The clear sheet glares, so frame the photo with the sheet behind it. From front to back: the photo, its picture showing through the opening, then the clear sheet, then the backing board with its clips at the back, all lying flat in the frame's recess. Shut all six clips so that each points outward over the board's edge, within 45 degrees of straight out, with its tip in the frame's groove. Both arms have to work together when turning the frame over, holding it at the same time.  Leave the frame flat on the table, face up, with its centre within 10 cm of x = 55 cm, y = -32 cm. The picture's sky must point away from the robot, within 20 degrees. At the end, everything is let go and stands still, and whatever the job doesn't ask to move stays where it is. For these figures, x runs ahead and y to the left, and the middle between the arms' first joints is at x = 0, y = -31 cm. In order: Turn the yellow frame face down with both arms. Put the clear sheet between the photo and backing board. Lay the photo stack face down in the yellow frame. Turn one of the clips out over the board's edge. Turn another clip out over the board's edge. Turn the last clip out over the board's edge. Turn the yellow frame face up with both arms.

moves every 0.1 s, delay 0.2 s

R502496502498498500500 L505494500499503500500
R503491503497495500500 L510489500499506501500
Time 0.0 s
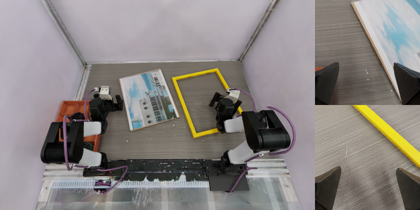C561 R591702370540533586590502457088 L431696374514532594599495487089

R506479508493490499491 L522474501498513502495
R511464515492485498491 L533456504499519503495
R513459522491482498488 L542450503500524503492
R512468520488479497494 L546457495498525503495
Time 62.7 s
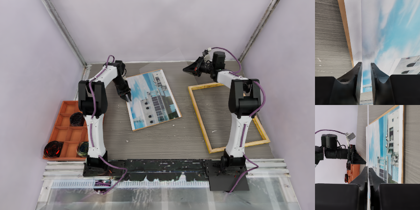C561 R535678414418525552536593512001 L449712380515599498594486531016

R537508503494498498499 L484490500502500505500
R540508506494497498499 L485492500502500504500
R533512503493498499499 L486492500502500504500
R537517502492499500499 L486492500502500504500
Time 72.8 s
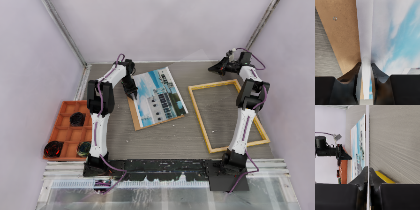C561 R576692425418526551537592512002 L457714384507600501595493529016

L502503500
L502503500
L502503500
L502503500
L502503500
L502503500
L502503500
L502503500
L502503500
L502504500
L501505500
R501498500 L501506500
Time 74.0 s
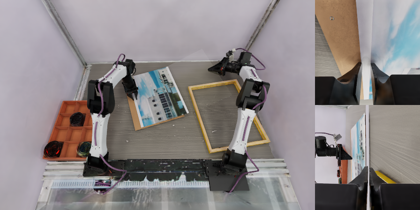C561 R576692425418526551537592511002 L457714384507600501595493530016

R502498500 L500506500
R505495502500500499498 L500506500
R508493503 L500506500
R510491505501499498498 L500506500
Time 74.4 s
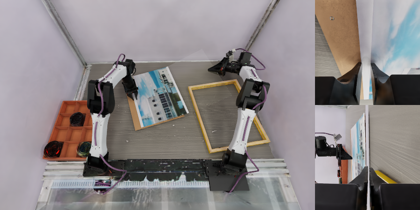C561 R576692424418527551537593510002 L457714384508600501595493530016

R513490506 L500506500
R513490506503500499499 L499506500
R512490505504501499499 L499506500
R510487504504501500499 L499506500
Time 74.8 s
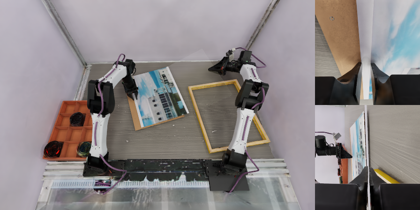C561 R577692425418529549538592508002 L458714384508600501595492530016

R510484505504501500499 L499506500
R510480505503501501499 L499506500
R510478505503501502499 L499506500
R510477506503502504499 L498506500
